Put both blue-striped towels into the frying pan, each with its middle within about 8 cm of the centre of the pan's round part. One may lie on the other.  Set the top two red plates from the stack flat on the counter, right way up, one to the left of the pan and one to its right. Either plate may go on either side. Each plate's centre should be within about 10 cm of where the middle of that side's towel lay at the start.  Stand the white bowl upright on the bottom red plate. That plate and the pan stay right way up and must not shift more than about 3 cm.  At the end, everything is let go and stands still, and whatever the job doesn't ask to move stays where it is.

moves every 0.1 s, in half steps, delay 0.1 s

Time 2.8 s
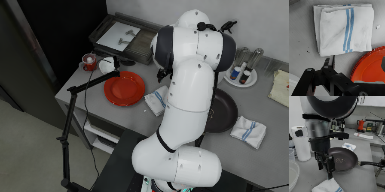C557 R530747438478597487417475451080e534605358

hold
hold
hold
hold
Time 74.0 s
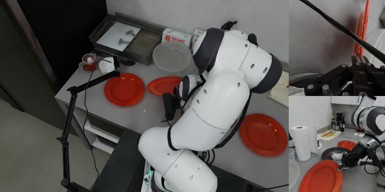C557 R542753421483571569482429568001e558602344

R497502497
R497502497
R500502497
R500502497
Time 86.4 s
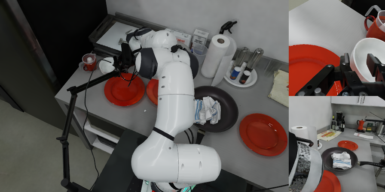C557 R453758472420560505488477596036e520644377

R455586535501508501500
R472580537501510501500
R482574538501510501500
R485552535501508501500
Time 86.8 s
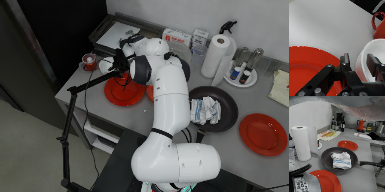C557 R447769472421561504487477596036e515653378

R486536533501508501500
R487522529501506501464
R487516526501506501464
R488514522499506501467
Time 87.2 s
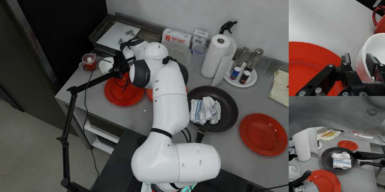C557 R446772473421560506488476596028e515658378

R488518516499506501477
R491520513499504501487
R496518513500504500493
R500518508501502499493
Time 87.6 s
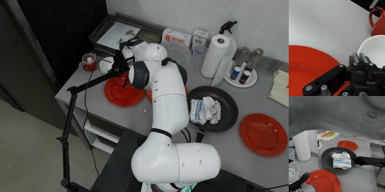C557 R444772475420559506490476597007e514660378

R505518507500502497493
R506516505
R507516504
R507516501
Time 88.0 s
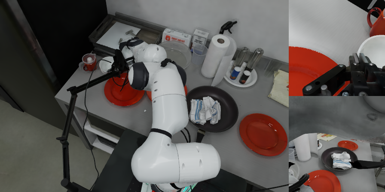C557 R444772476419559507491476597007e513661378

R507516501
R508496500
R508476500
R508456500
R508438500
R508438500
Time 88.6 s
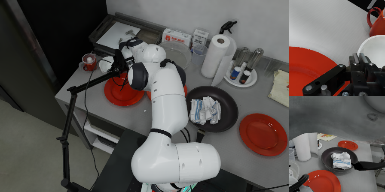C557 R444772476420559507491477597007e513661378

R508438500
R507440498
R507444498
R503448497
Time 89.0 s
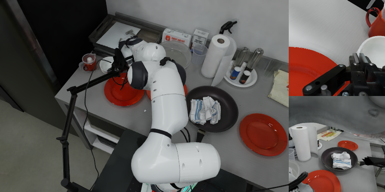C557 R444770476421560507491477597007e513659378

R501456496
R500468492
R500484492
R500496492
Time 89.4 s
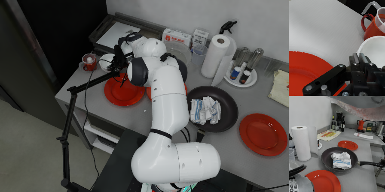C557 R445764477421561508491476597007e513654378

R501504496
R500506500
R497504503
R497500506
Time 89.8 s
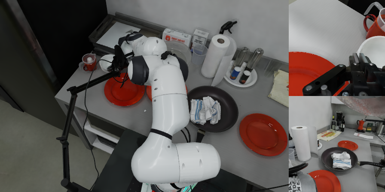C557 R445764475421561507491478597007e514652378

R495500506
R495500506
R495500506
R496500507
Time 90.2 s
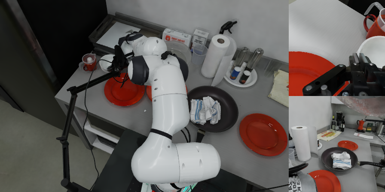C557 R445764475421561507491477597007e514652378

R497502506
R499502507
R499502507
R500502506
R499504504
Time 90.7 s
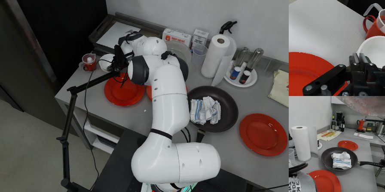C557 R445764475421560507491477597007e514652378

R499504501
R499504501
hold
hold
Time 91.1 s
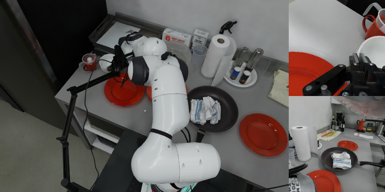C557 R445764476421560507491476597007e514653378

hold
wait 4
R511496488500494500493
R522492479500490500493
R547492451500478500493
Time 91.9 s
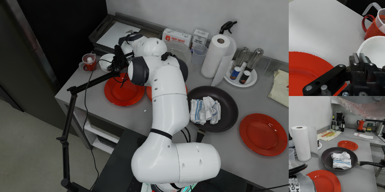C557 R445764476420560507491476597007e514653378

R570492423499468499493
R593494398497460497493
R602492382496456496493
R605488373497454494493
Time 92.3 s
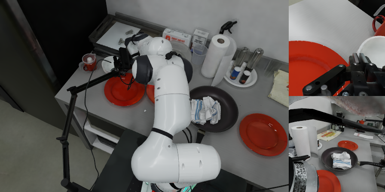C557 R453765469419559498479474594007e518651378

R603484369497454494493
R601482368497454494493
R600482367497454494493
R588494380497460494493
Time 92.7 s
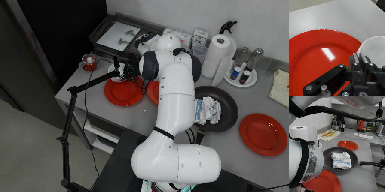C557 R467766455421559481460474588007e524647378

R577504395496464496493e529462492
R553514421496476496493e521482495
R534522442496484496493
R518526460497490497493
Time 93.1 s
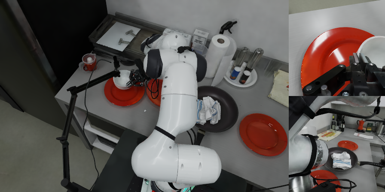C557 R476768444425560471447474581007e528644377

R510530468497492497493
R507524474497492497493
R508516480497494497493
R509516481496494496527
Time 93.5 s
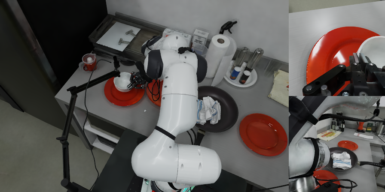C557 R477770442426559469446474580007e528645378

R509516481496494496527
R509516481496494496526
R512518481496494496516
R511514485496496496507
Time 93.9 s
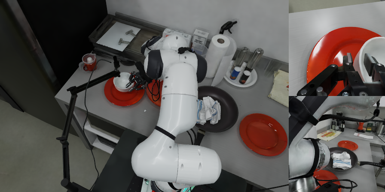C557 R477771442426560468445474579031e528646378

R508508491
R506502497
R504498498
R504498498
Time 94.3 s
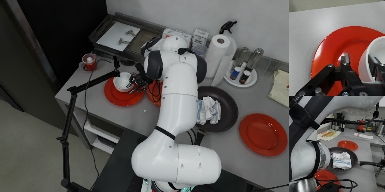C557 R477772440427560467443475579034e528647378

hold
hold
hold
hold
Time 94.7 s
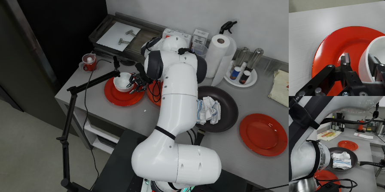C557 R478772440427560466444476579034e529647378

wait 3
R506482503
R509464508
R518438513
R524416519
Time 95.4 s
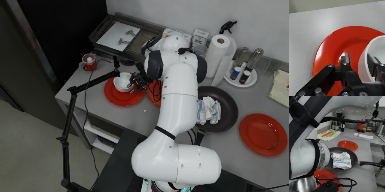C557 R479771441427560466444477579034e529646378

R547400526
R567392531
R568404529
R558422526
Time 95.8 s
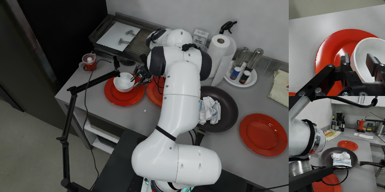C557 R486758445428560466443477579034e531640376

R530452514
R507478507
R492494500
R487498499
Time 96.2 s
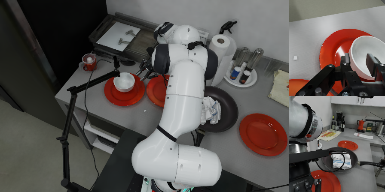C557 R494751448427560467444477579034e534636375

R487498499
R487498499
R489498501
R492498500
R494498500
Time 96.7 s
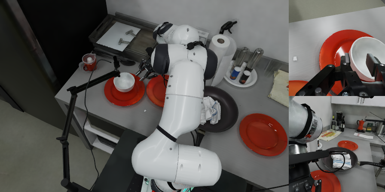C557 R492750447428560466443477579034e534636375

hold
hold
hold
hold
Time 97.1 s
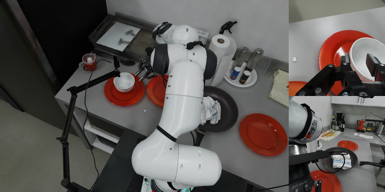C557 R492750447428560466443477579034e534636375

hold
hold
hold
hold
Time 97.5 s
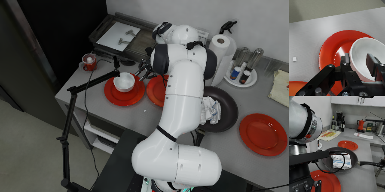C557 R492750447428560466443477579034e534636375

hold
hold
hold
hold
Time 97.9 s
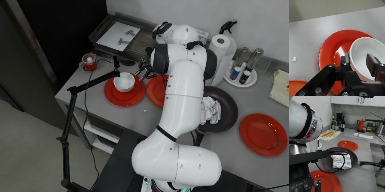C557 R492750447428560466443477579034e534636375

done
